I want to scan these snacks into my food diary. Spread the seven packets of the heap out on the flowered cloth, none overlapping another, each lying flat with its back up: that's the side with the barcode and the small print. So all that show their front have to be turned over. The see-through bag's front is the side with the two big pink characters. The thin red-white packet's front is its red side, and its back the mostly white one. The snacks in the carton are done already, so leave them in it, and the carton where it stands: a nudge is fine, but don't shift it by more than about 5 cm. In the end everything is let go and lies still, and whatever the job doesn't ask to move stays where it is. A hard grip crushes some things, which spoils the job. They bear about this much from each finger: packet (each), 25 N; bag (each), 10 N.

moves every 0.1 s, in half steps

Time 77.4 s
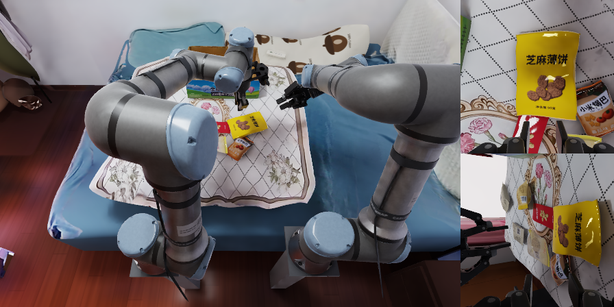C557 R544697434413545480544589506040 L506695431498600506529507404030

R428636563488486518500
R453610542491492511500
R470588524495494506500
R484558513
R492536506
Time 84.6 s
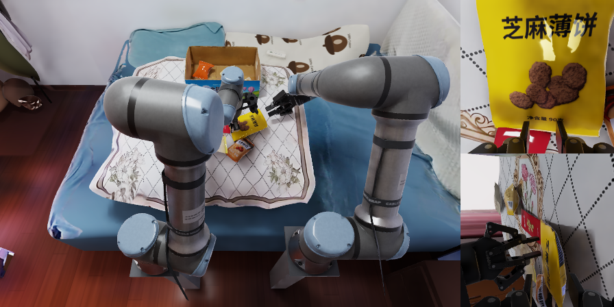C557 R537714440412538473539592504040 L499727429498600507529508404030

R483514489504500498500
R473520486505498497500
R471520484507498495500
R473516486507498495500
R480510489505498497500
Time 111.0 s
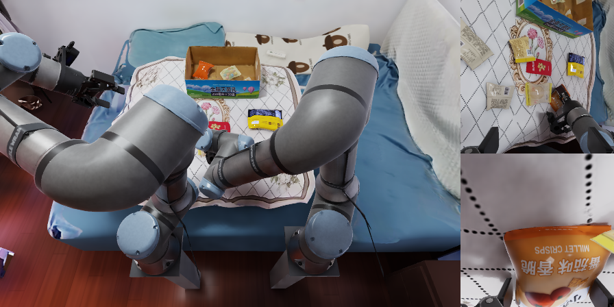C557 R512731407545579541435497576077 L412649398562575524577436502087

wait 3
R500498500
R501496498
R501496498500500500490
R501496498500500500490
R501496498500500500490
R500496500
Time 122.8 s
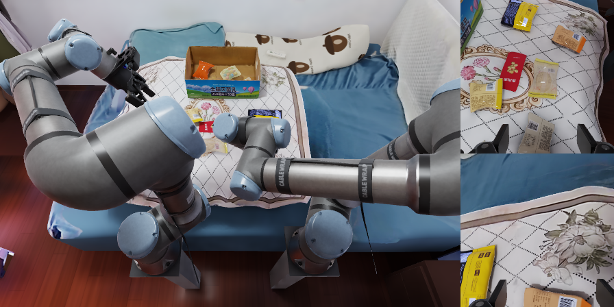C557 R534699384546584529484539409088 L435665409553585501513493401070

R557448513513644544500 L581562540560636515500
R555448514513644541500 L581560540558636514500
R554448513512646536500 L581560540557636513500
R554446513512646533500 L581560540555638511500
R553446515509648530500 L581560540554638510500
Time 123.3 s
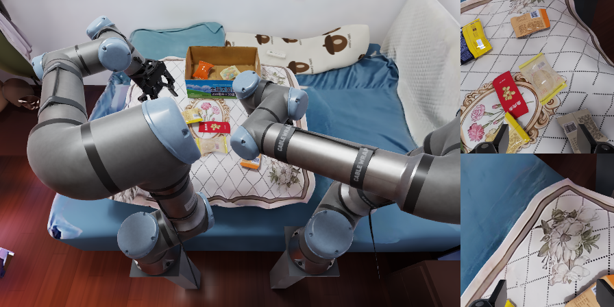C557 R542691386538593502420534450088 L447674415543590493445520419070

R553446515510648529500 L580560542552640509500
R553446515507648526500 L580560542549640506500
R554446516505648525500 L580560542549640506500
R554446516502648523500 L580560542547640505500
R554446516499650520500 L581560543546642504500
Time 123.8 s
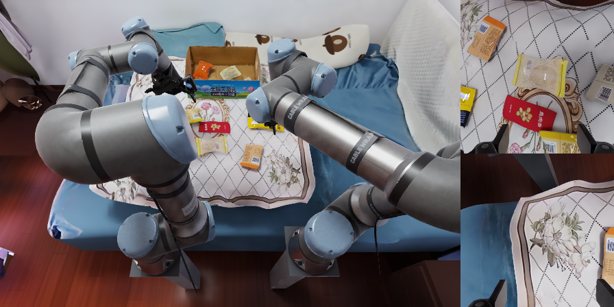C557 R550683388518597483405521523088 L459683421533594489407531483070

R553446517495650519500 L581560543543642504500
R553444517492650516500 L580558544542644503500
R553444517490650518500 L580558544539644503500
R553444517489650517500 L580558544539644503500
R554444519485650519500 L580558544536644503500
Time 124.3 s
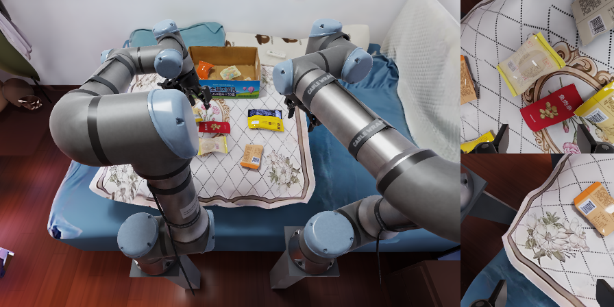C557 R558675391492597476447516583088 L471692428523597489422525557070

R553444520482648519500 L581560543536644503500
R553444520478648521500 L577556542533638504500
R555442521474646523500 L574554539530632504500
R555442521470646524500 L562544532523608503500
R556440523469644526500 L548536526519588502500
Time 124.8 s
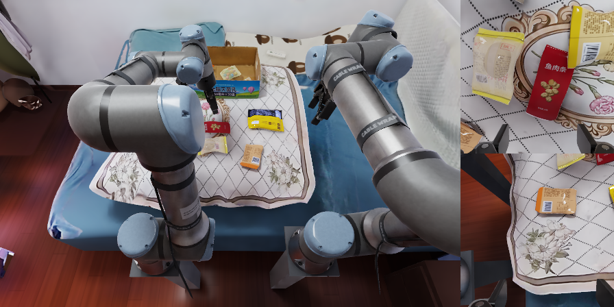C557 R565667393464592482517525595088 L481700433515599492477511597070

R556440523466644529500 L535524518512558502500
R558440524465642531500 L521516512507536501500
R559440522462642534500 L512508507504518501500
R559438522460640537500 L506504505503510500500
R558442521460632540500 L503502503
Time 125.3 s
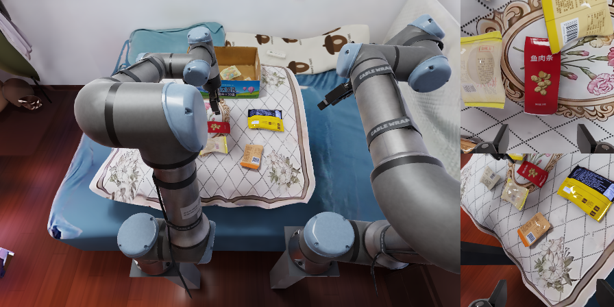C557 R574658397443582501570547554088 L485702435513599493496507600070

R556444520460624542500
R547454515468602536500
R537464512475582531500
R525476507484554520500
R516486503490532512500
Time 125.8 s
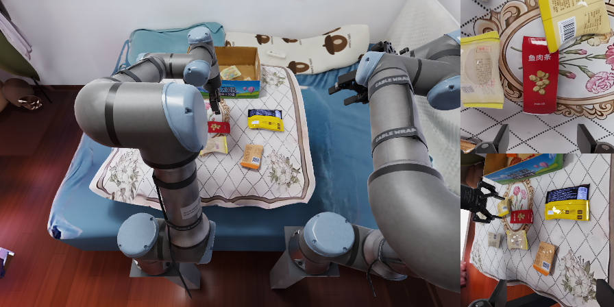C557 R580651400435573520576565507088 L485702435513599494497507600070

R509492502495516506500
R506496499497508503500
hold
hold
hold
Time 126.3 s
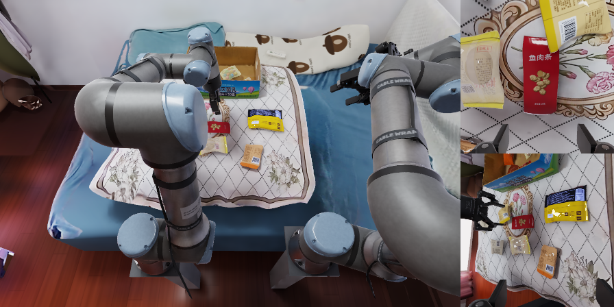C557 R581650400435572522574567501088 L485702435513599494497507600070

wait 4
L498510499500500490500
L497520497501498480500
L493542496504498454500
L489562494507498431500
L488580493508498414500
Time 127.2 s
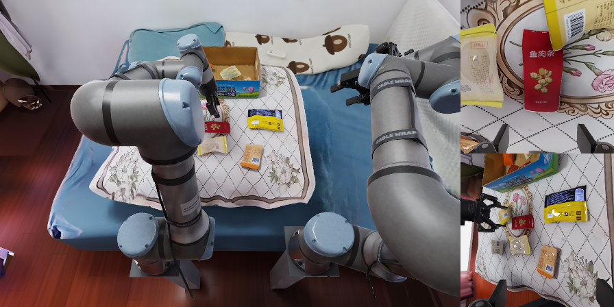C557 R581650400435572522574567501088 L484707434529596494498507600070

L485592493510496402500
L485596493510496412500
L484598495509496425500
L487582497508496449500
L491568498505498468500
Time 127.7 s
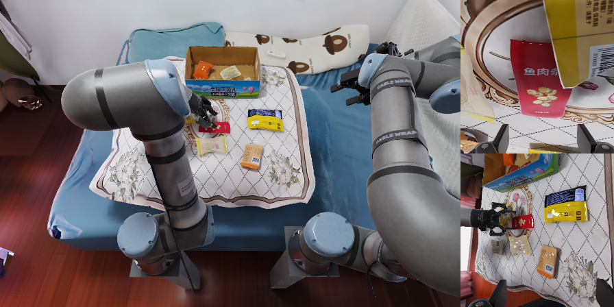C557 R581651400435572522574567501088 L482721433565576498498504600070

L493546499504498483500
L497528500502500491500
L497516500
L499508502
L499504502
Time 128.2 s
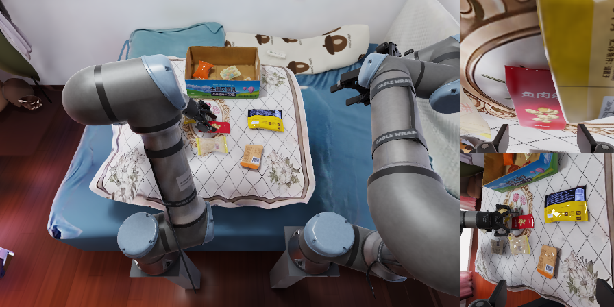C557 R581651400435572522574567501088 L482726433569572499498503600070

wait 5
L500500500
L500502500
L500504500
L500506500
L498508499
L500510497
